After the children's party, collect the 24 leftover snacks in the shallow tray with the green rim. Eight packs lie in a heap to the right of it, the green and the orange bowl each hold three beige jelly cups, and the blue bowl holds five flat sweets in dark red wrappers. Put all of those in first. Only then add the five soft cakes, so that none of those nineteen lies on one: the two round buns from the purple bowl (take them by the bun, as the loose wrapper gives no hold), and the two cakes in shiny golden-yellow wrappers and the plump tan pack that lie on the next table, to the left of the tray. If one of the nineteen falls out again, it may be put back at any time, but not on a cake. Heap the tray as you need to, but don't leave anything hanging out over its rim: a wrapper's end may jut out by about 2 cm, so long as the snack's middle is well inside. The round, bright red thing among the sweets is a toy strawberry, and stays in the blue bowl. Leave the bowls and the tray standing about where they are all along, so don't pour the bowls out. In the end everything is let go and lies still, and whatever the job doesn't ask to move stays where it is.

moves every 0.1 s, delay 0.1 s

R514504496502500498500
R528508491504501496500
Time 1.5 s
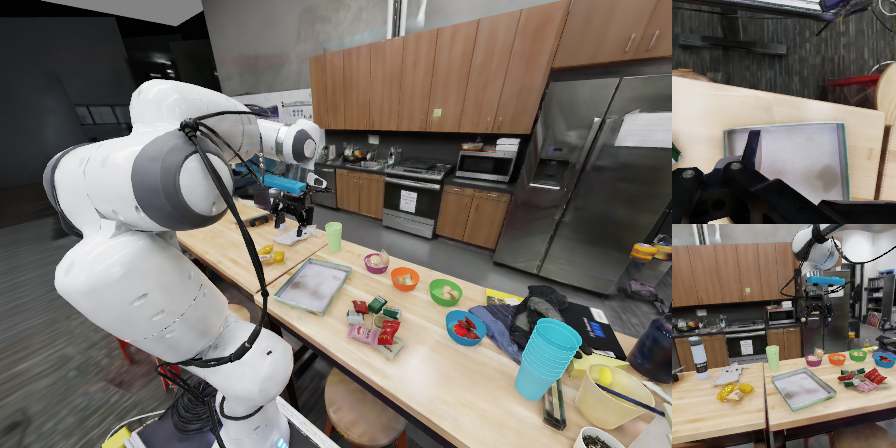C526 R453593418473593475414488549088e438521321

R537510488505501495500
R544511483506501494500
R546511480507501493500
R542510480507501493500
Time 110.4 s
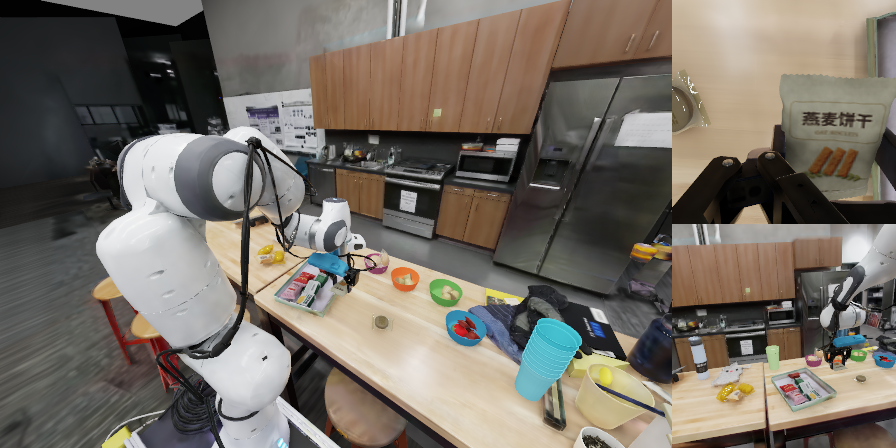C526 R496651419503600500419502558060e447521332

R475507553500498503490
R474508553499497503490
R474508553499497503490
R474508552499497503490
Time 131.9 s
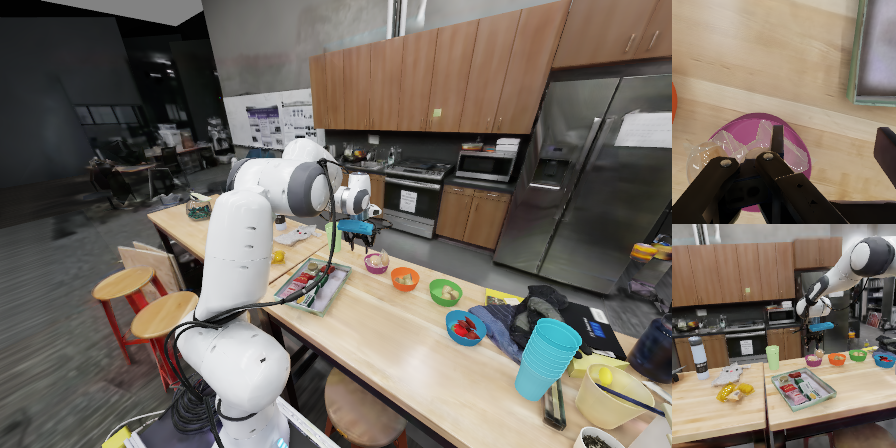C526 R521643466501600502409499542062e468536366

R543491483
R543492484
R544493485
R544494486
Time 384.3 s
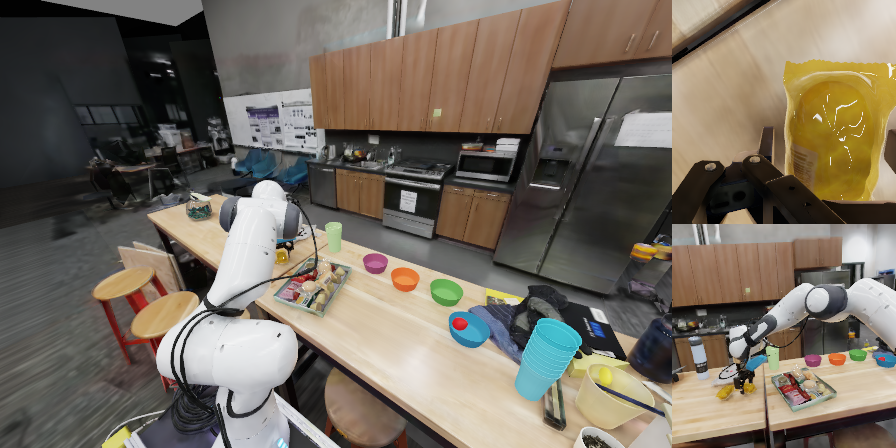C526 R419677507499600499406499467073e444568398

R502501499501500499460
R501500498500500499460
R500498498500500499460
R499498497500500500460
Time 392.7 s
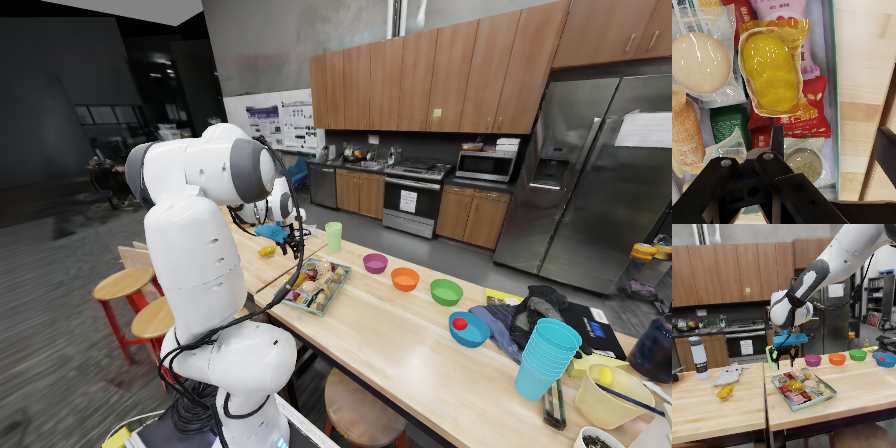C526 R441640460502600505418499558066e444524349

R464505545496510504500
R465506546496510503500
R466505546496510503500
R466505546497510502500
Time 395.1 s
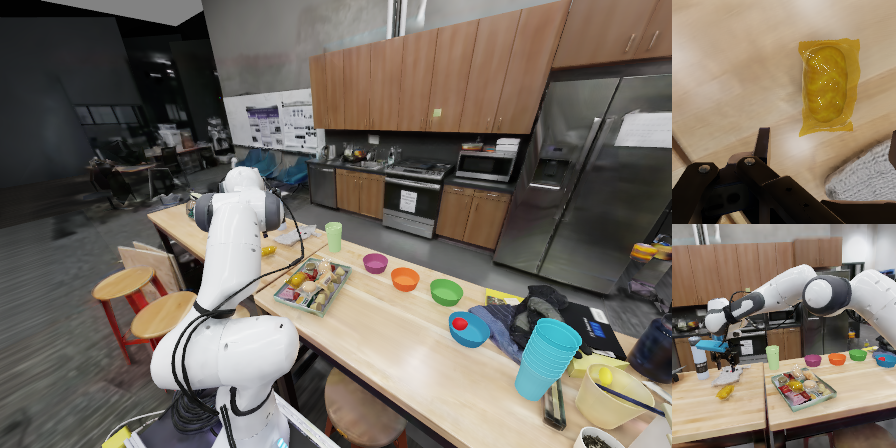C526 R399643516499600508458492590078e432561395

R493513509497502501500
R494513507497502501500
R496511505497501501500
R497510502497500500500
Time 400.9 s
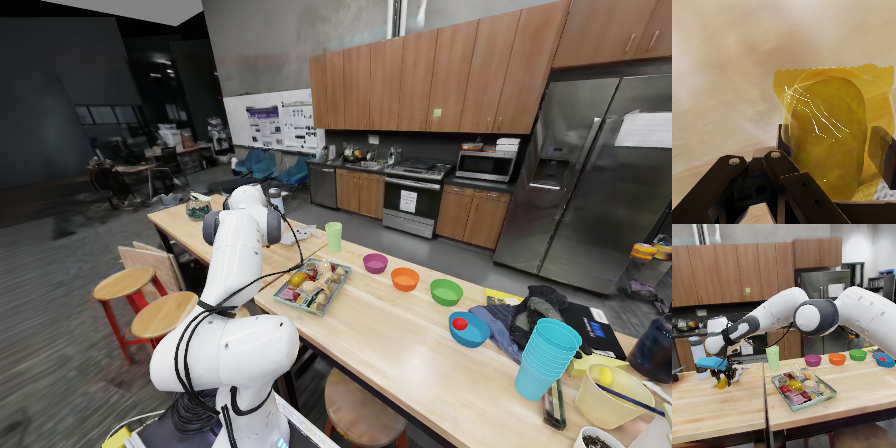C526 R397661523499599512451489587055e429575400

R501453484496501501490
R500466484495501502490
R499479485495501502490
R499490487496501502490
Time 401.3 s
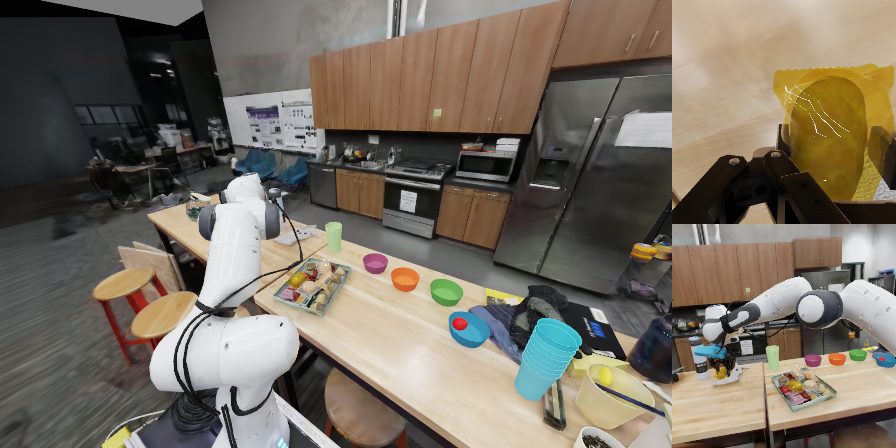C526 R398648522500599512451490587055e430569398

R498496489496501502490
R498498489496501502490
R498498489496501502490
R498497491497501502490
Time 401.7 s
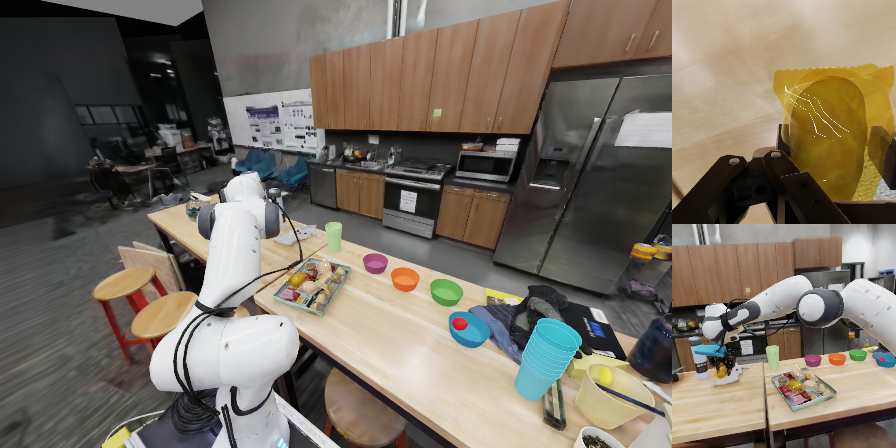C526 R398648521500599511452491587055e430569398

R499496493
R500496495
R501497496
R501499498
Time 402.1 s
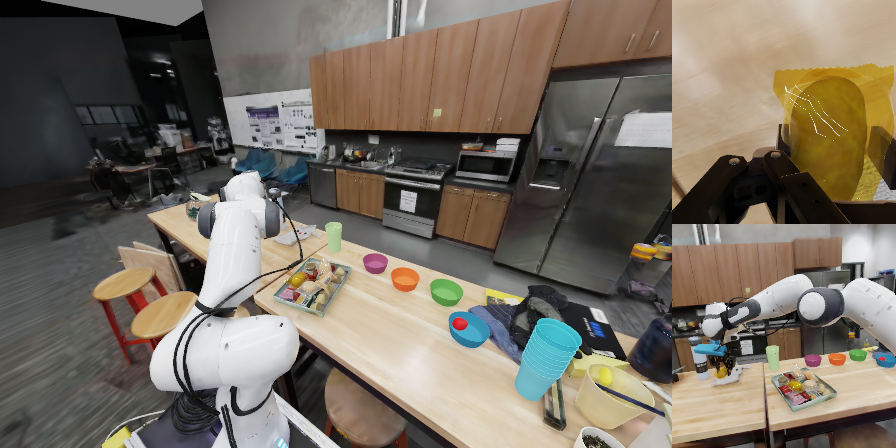C526 R398647519498600509452492588055e430568398

hold
hold
hold
hold
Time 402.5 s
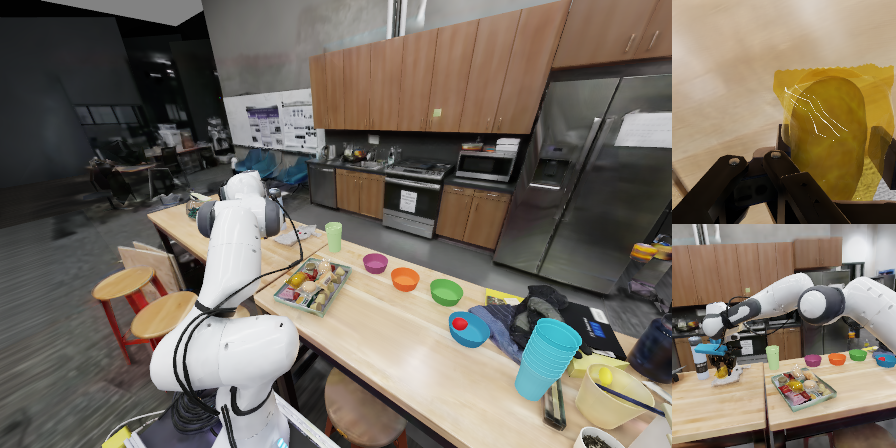C526 R398647518499600508452492588055e431567397

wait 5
R512500493500496500490
R524499485499493500490
R534499478499490500490
R539497472499489500490
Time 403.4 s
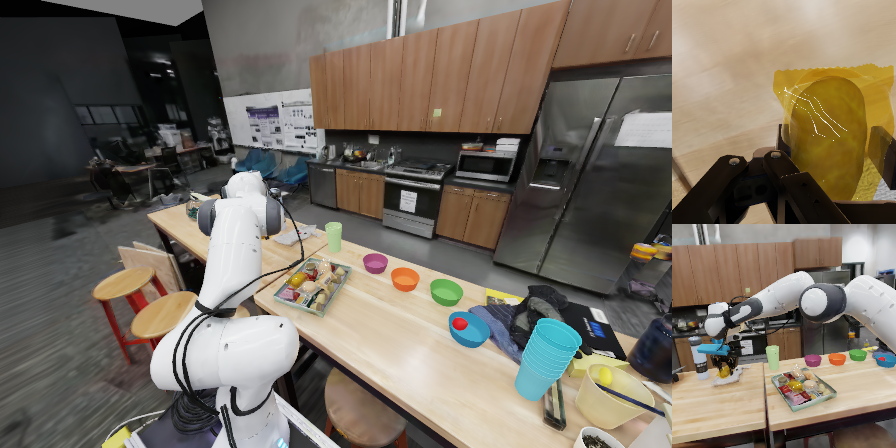C526 R401647517499600507450493586055e432564396

R540497467499488500490
R538497465500488499490
R537497464500487499490
R537498464500487499490
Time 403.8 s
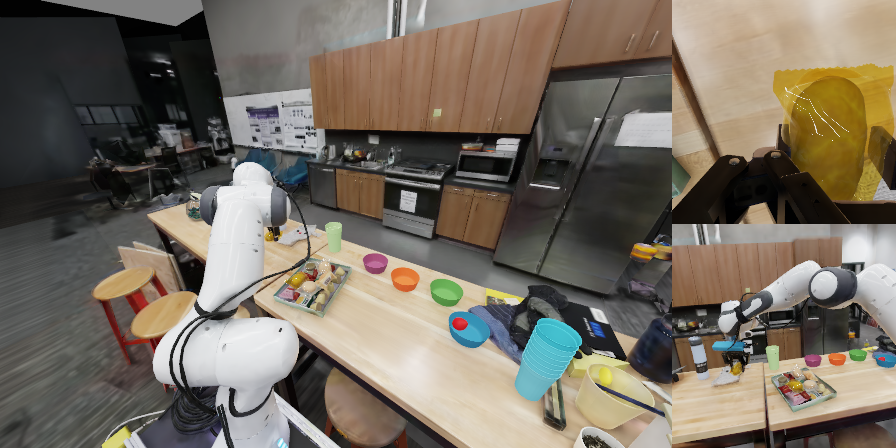C526 R415647509499600505440495580055e439554390

R537498465500487500490
R538498466500487500490
R538497467500487500490
R537497468500488500490
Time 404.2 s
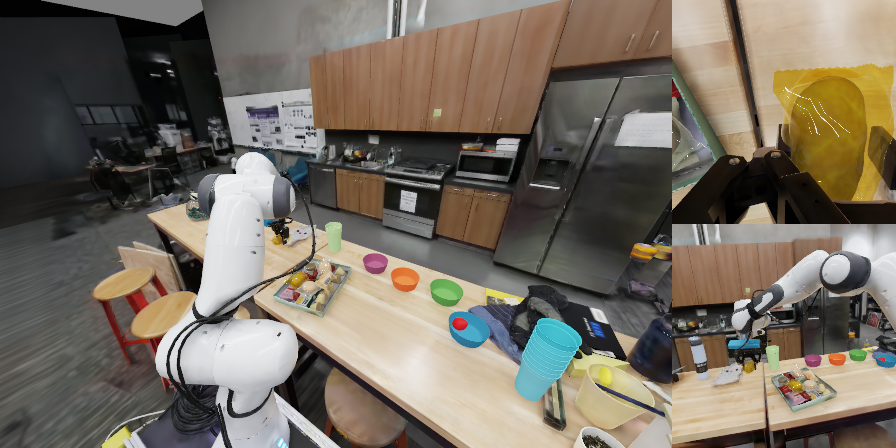C526 R426647501499600504432497573055e444546384

R537496469500488500490
R537496470501487500490
R536496471501487500490
R536496472501487500490
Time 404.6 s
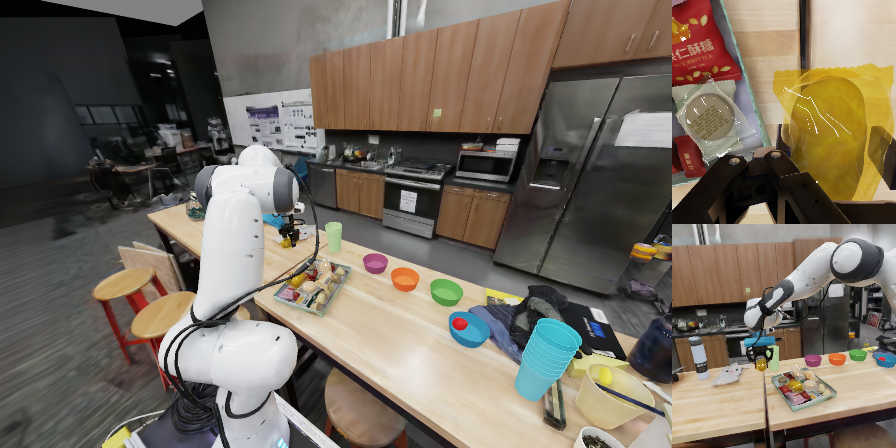C526 R438646491499600501424498565055e448540378

R536496472501488500490
R536496474501488500490
R536501474501488500490
R536505475501487500490
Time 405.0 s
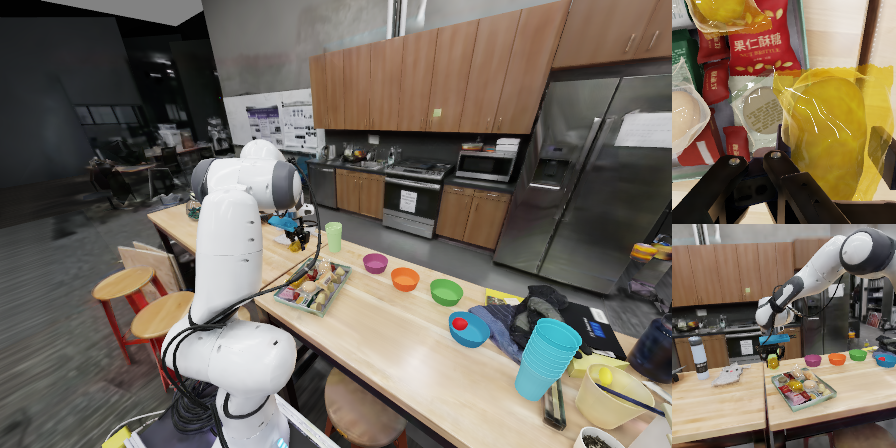C526 R451646481499600499417500555055e451535371

R534509477502487499490
R526520484502489499490
R518531489502491500490
R512536495502493500490
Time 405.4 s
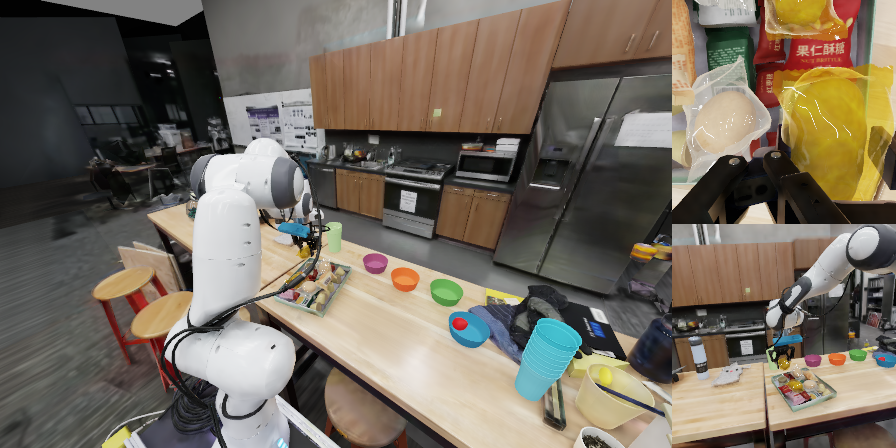C526 R459651474500600498412500547055e453534368

R508536501502494499490
R506534506502496499490
R506527510502497499490
R506522511502497498490
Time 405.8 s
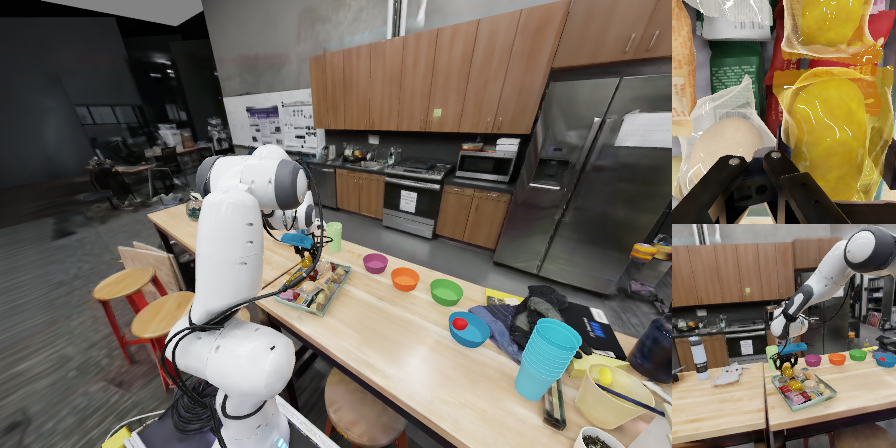C526 R459661471498600498410499544055e454535369

R507513512502497498514
R507507512503497498512
R507503512503498498512
R507502512503498498507
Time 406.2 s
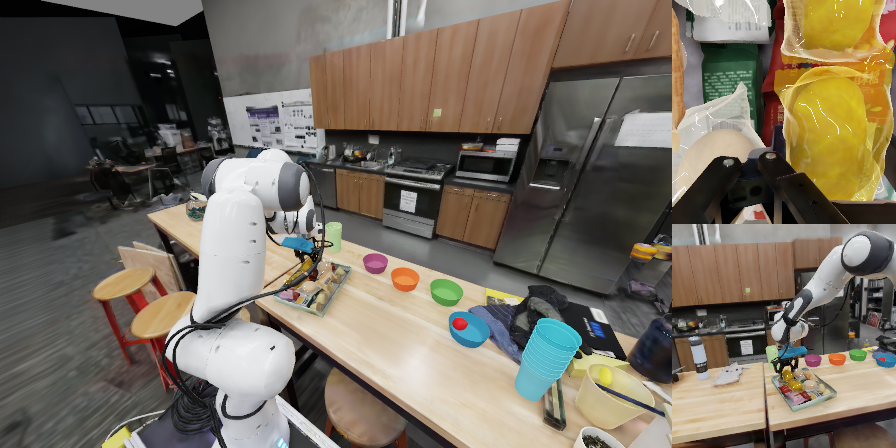C526 R459665471498600498410499544063e455536371

R507502511502498498500
R507502510502498498500
R506502509502498498500
R503502508
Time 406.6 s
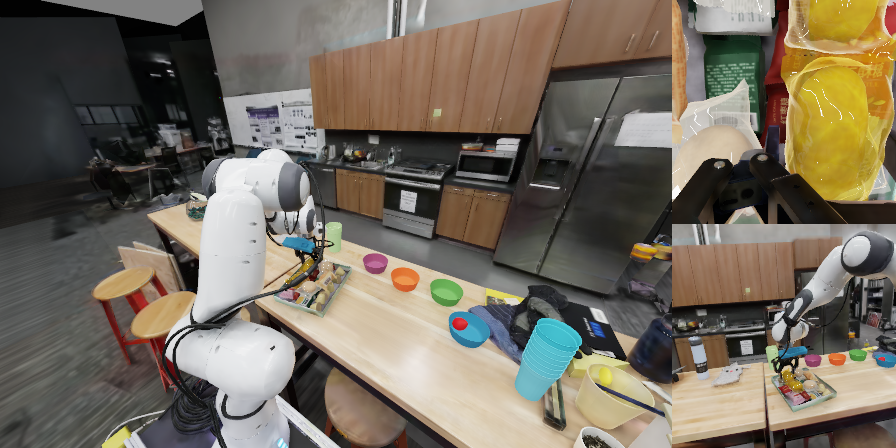C526 R461665472499600499410499543067e455536372

R501502506
R499501505
R499500504
R499479502
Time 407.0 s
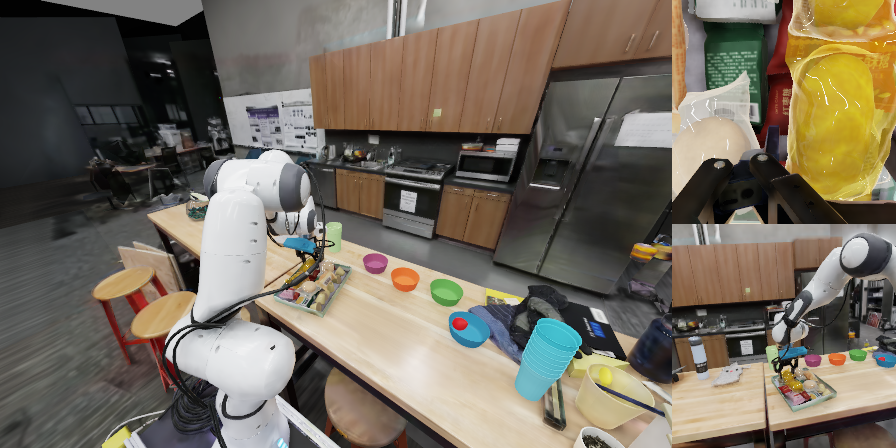C526 R461665473500600501409500542067e455537372

R500458500
R500440495
R498428489
R495424481
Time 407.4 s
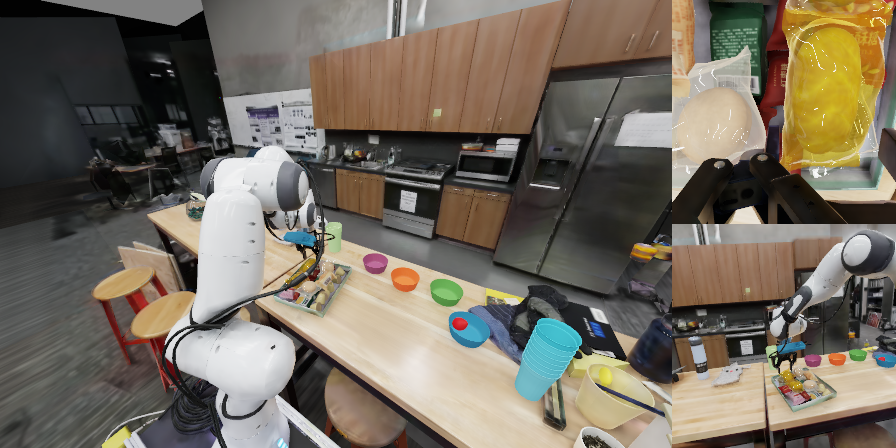C526 R462657476501600502409500542067e454535370

R491425474498500502500
R489429467497500502507
R488432463497500502507
R488435459498501503509
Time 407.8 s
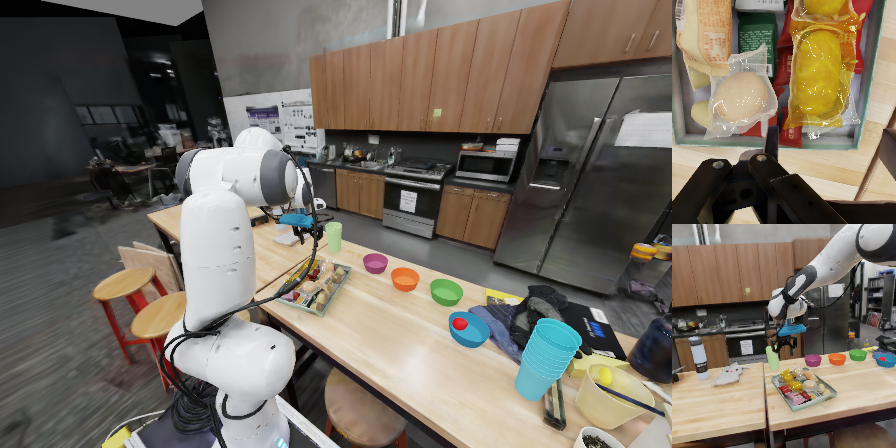C526 R462635473502600502409501542071e450529359

R488436457498501503500
R488438454498501503506
R489439452
R490441452499500502506
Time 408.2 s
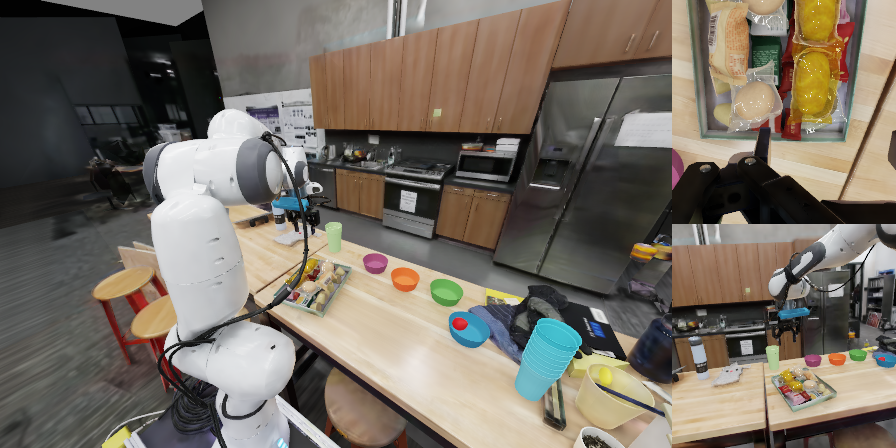C526 R460615465502600501409501542078e446524348

R490442452
R491442452499500502506
R491443453
R492442454498501502505
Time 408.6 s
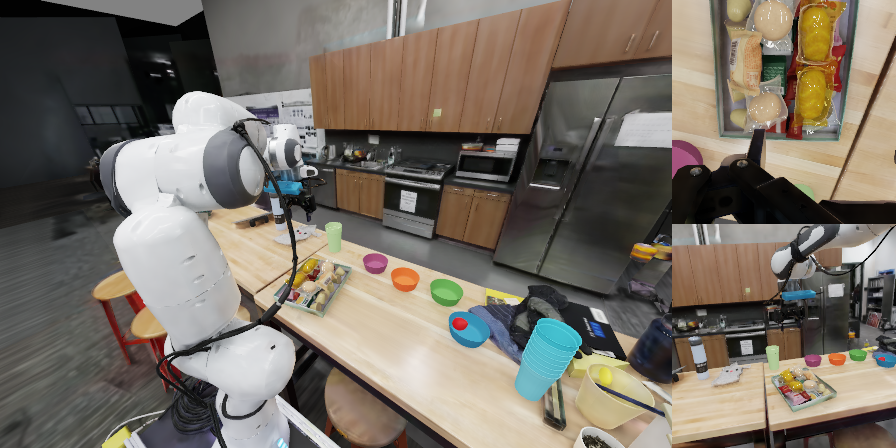C526 R458595454502600501409501542086e442521334

R491441457499501503500
R493459468499500503500
R494477478499500503500
R495493486498500503500
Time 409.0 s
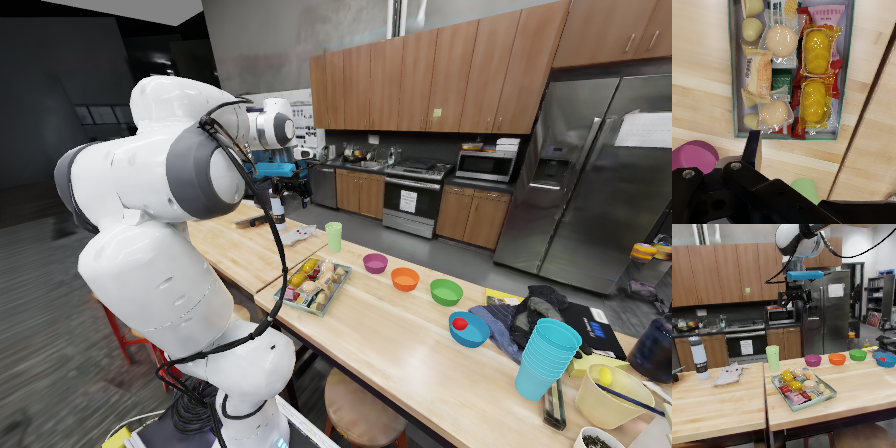C526 R457581446503600502409501542088e440520326

R495502490497500503500
R496503492497500503500
R496503492498500503500
R497502494
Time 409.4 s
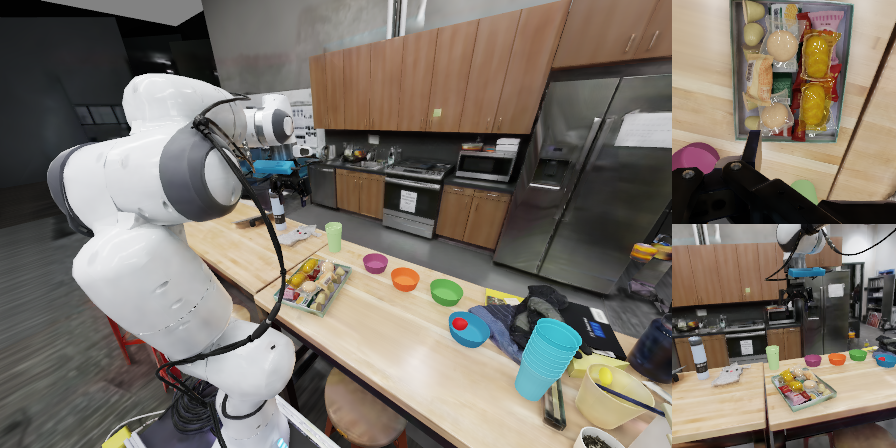C526 R456580444501600501409501542088e439520325

R498501496
R498501497
R498501497
R498500498
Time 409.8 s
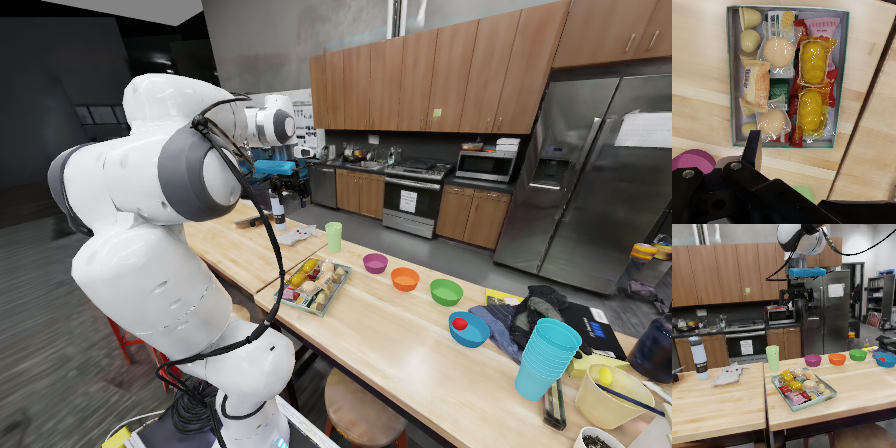C526 R456580444500600500409500542088e439520325

R499500498
R500500498
R501500498
hold
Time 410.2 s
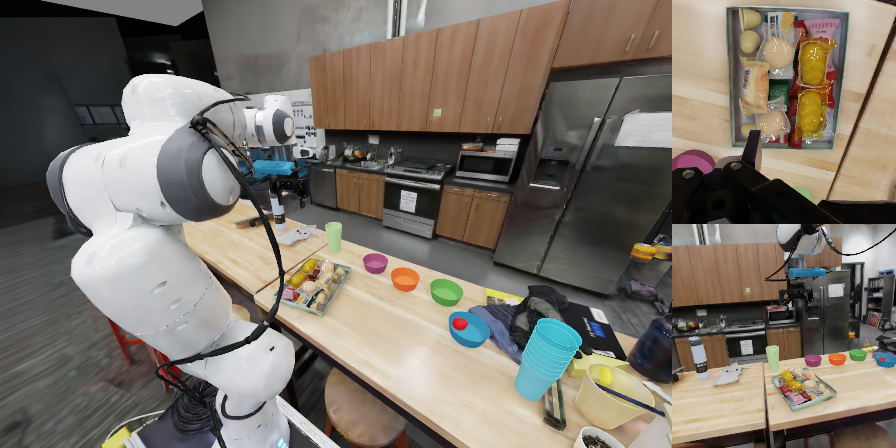C526 R455580444500600500409500542088e439520325

hold
hold
hold
hold
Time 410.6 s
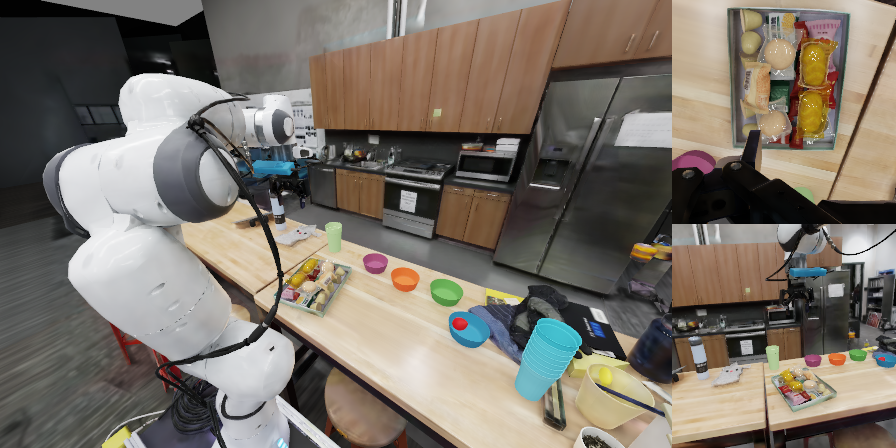C526 R455580443500600500409500542088e438520324

hold
hold
hold
hold
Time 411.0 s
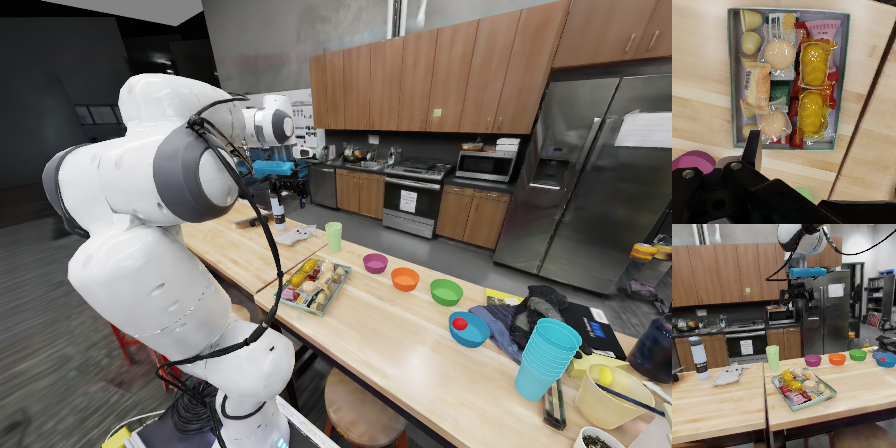C526 R455580443500600500409500542088e438520324

hold
hold
hold
hold
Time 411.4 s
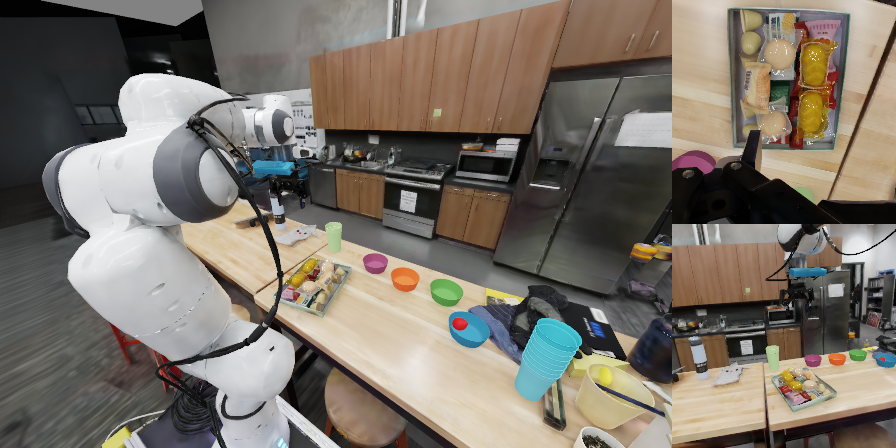C526 R455580443500600500409500542088e438520324

hold
hold
hold
hold
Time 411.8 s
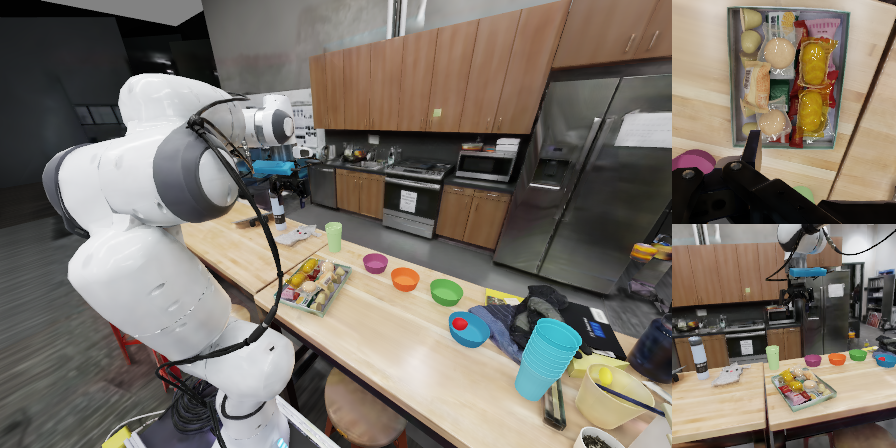C526 R456580443500600501409500542088e438520324

done
